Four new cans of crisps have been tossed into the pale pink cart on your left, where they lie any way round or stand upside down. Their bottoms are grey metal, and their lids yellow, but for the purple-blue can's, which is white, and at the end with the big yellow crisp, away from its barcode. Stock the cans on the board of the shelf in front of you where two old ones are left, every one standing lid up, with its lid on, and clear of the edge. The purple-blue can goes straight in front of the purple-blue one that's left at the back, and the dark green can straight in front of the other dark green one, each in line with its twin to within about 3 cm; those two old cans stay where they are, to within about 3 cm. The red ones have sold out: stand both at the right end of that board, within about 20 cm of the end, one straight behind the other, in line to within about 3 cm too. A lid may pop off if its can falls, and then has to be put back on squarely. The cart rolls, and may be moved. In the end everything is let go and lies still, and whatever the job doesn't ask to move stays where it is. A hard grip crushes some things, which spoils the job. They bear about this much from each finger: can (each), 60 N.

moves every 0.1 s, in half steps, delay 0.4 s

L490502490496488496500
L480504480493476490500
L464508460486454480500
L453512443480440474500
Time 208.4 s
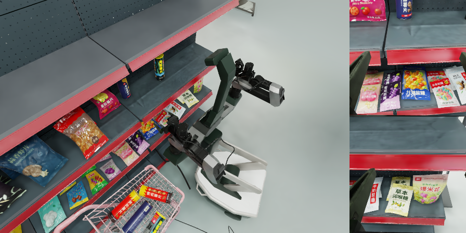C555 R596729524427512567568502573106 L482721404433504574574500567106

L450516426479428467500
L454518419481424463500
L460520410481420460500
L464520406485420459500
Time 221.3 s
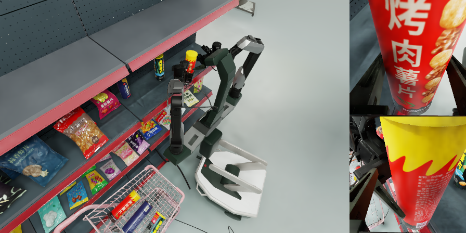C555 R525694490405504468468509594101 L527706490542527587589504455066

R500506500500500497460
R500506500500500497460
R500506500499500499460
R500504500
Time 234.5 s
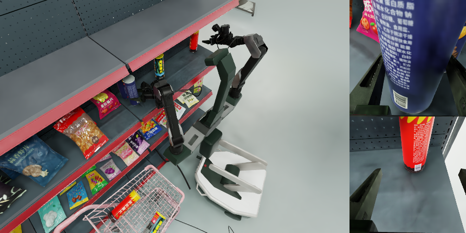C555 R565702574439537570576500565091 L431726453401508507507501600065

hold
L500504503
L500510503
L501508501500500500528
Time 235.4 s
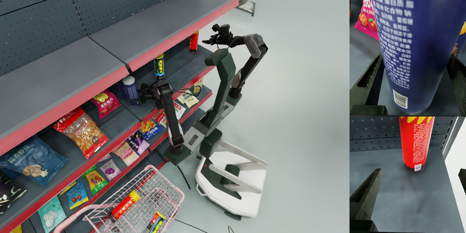C555 R565702574439537570576500565091 L431728453400507506506499600087

hold
L520490500
L541476499
L568466498
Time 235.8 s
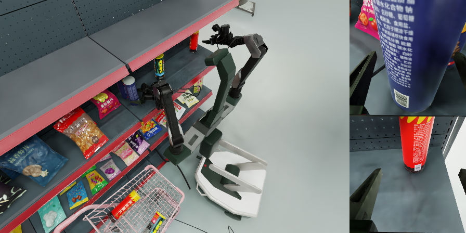C555 R565702574439537570576500565091 L431728453400507506506499600091

L582464498
L570476480493506499500
L551486461486508494500
L524502418479508484500
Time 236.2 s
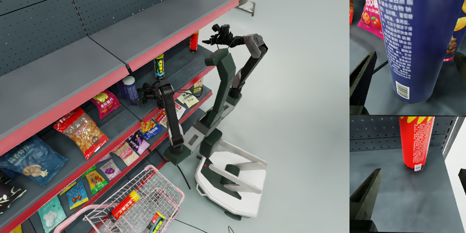C555 R565702574439537570576500565091 L438725452400508506506500600091

L508510391475512477500
L492518366485506467500
L483524354496498462500
L480526351505484462500
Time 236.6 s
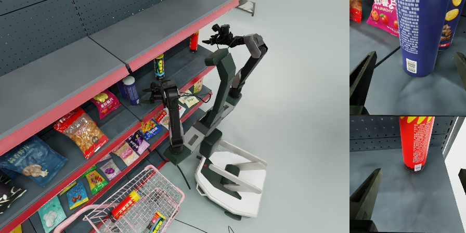C555 R565702574439537570576500565091 L449724446402514510512509599091

L480526354513474462500
L485526364517466463500
L486526368519458468500
L489530377517454469500
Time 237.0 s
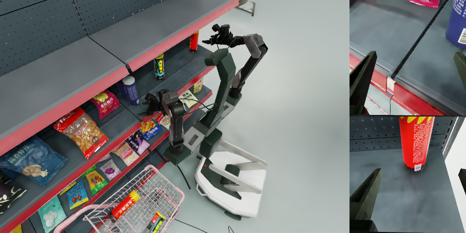C555 R565702574439537570576500565091 L446731420409540510517512598091

L489534380515450466500
L489542382513450462496
L490548384515452461500
L491556383517454458495
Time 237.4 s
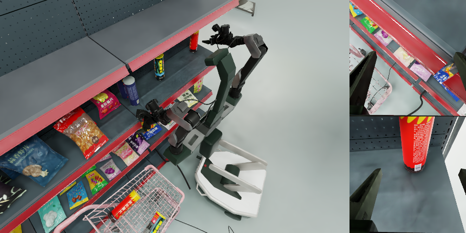C555 R565702574439537570576500565091 L444738395422563497494498600091

L493562381519454456500
L491568377525458456500
L491572377530462459500
L489578371533466465500
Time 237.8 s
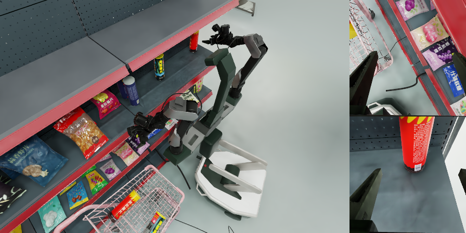C555 R565702574439537570576500565091 L442747373445582485464493593087

L487580370536472471500
L487584370536476479500
L486584371536482485500
L484584375531488492500
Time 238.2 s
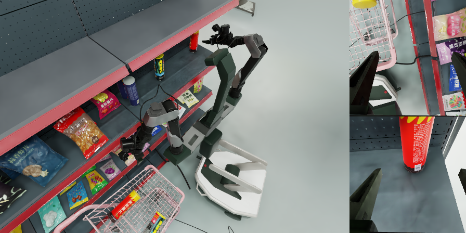C555 R565702574439537570576500565091 L440760350472596492441490580086

L480584377527490499500
L480586382521494504500
L480590388517496509500
L480590411513498510500
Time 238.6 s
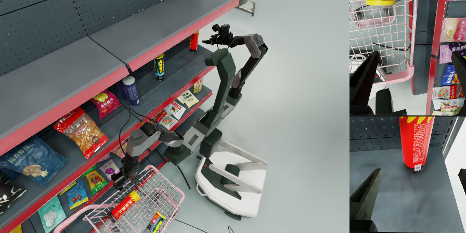C555 R565702574439537570576500565091 L436774326481598512432479570086

L481588429510498510500
L483572466506500506500
L486560491
L491534503
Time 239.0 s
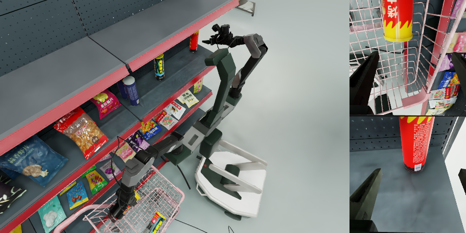C555 R565702574439537570576500565091 L432789304475594522432467565086

L493512501
L496500499
L496498499
L496498499
